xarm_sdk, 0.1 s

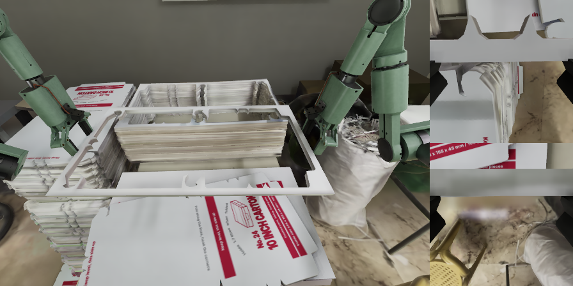R 553 -273 241, -1 14 -99, 100 0 -1, 75. L 564 393 240, -1 -14 -99, -100 0 1, 75. Base. Head 0 42. Camera 107 -3 639, 75 1 -66, 0 -100 -2
right.set_servo_cartesian([552.8, -273.3, 241.4, -179.4, -8.2, 89.7])
right.set_gripper_position(850)
left.set_servo_cartesian([563.9, 393.0, 239.6, 179.3, -7.9, -90.1])
left.set_gripper_position(850)
base.move(0.0, 0.0, 0.0)
head.move(0.0, 42.0)

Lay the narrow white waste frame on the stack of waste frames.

right.set_servo_cartesian([552.9, -273.3, 241.3, -179.4, -8.2, 89.7])
left.set_servo_cartesian([563.9, 393.0, 239.6, 179.2, -7.9, -90.1])
base.move(10.3, 0.0, 0.0)
